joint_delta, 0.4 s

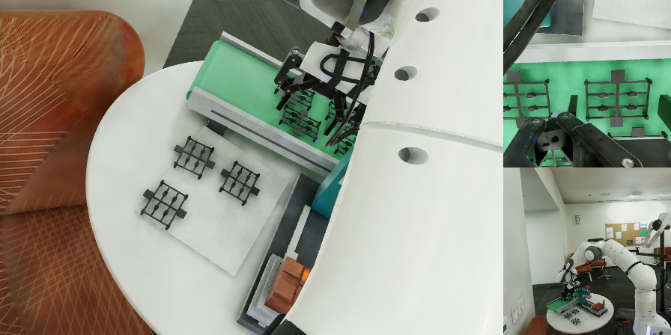R joints -20 48 -17 -91 17 137 -9, 576 -393 63, 0 -1 -100, 58 81 0, 78. Camera 0 197 702, 52 -50 -69, -30 -86 40

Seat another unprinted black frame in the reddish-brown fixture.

R561428465422505493697510
